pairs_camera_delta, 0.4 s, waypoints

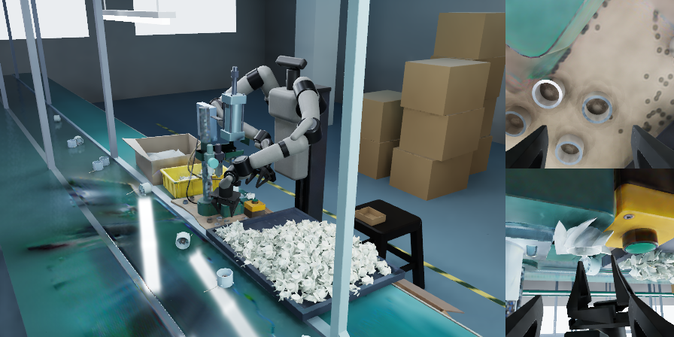R -1 64 1885, -48 82 -29, 76 23 -61, 55. L -107 175 1769, -4 85 52, 93 21 -29, 53. Camera 823, 0 -94 -34

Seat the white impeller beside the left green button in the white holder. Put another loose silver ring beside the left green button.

R: position x=-12 y=+20 z=-3 rotation rx=-7.7 ry=-1.0 rz=+6.9 grip=+1 | L: position x=+4 y=+29 z=+10 rotation rx=+0.1 ry=-0.3 rz=-0.3 grip=-12
